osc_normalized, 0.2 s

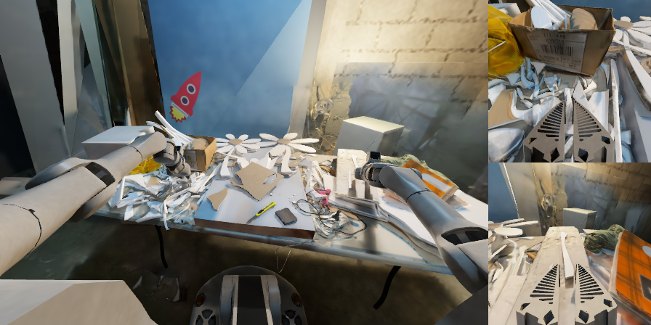R 503 -591 109, 77 -41 -48, -42 -90 9, 39. L 532 347 55, 61 9 -79, 11 -99 -2, 18. Base. Camera -236 26 601, 86 0 -51, 0 -100 0

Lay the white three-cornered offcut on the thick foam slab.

[-0.057, 0.033, 0.224, 0.016, -0.004, -0.011, 0.34, 0.012, -0.059, 0.218, -0.079, -0.019, 0.007, 0.77, 0.000, 0.000, 0.000]
